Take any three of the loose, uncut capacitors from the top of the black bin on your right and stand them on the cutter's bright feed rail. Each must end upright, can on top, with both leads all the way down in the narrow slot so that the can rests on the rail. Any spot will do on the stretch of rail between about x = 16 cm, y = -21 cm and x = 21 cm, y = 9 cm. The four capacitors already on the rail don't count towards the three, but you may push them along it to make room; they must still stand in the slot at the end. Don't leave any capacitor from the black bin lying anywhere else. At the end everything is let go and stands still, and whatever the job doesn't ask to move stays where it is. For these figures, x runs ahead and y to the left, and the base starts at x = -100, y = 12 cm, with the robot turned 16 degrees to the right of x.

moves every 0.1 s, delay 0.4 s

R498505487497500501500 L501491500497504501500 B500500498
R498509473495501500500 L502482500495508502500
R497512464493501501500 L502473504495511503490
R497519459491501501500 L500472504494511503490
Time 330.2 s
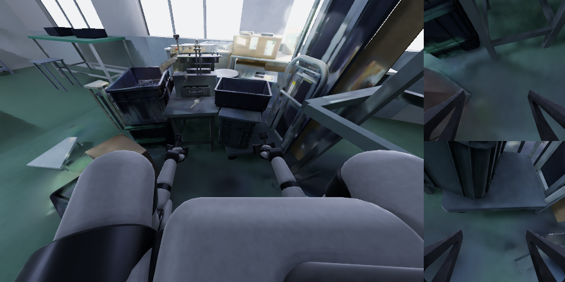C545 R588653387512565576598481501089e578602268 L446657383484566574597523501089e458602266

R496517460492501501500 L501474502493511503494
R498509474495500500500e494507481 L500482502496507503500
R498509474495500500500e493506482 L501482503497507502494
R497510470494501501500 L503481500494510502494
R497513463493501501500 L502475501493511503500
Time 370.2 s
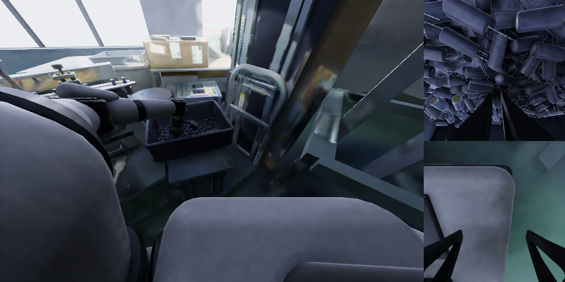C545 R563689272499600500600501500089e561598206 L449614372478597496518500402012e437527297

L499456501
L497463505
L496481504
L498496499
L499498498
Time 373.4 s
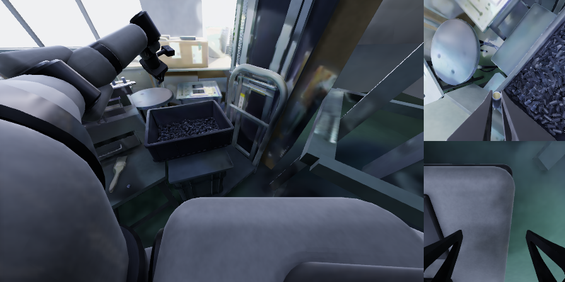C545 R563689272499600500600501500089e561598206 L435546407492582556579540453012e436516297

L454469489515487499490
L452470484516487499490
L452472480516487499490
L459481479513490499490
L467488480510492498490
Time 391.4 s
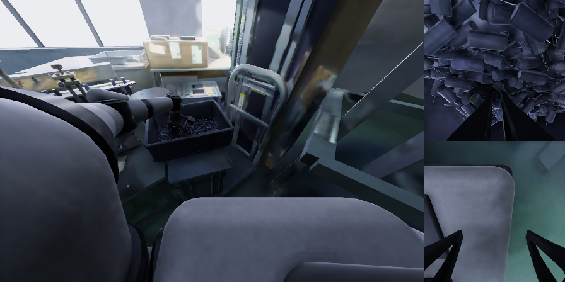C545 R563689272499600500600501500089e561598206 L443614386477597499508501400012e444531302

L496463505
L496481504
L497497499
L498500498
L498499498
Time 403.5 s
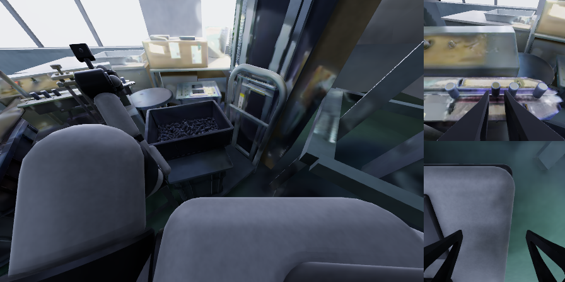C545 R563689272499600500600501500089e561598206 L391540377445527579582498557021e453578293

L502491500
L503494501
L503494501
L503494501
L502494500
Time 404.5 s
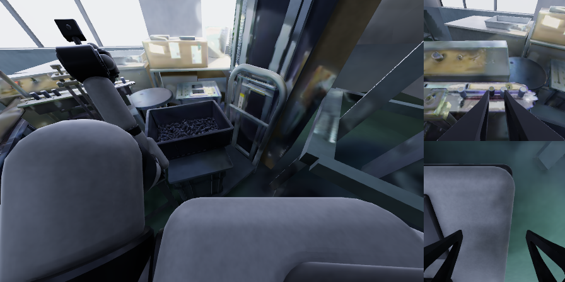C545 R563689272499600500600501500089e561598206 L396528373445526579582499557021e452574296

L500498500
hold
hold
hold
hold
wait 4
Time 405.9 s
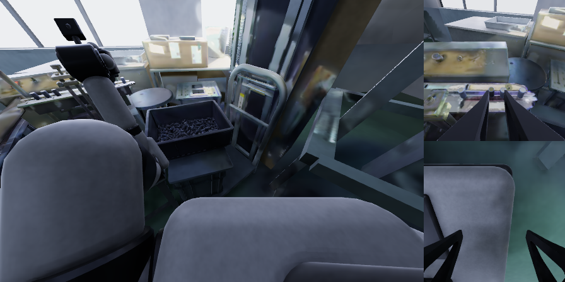C545 R563689272499600500600501500089e561598206 L396527373445525579582499557021e452574296

done
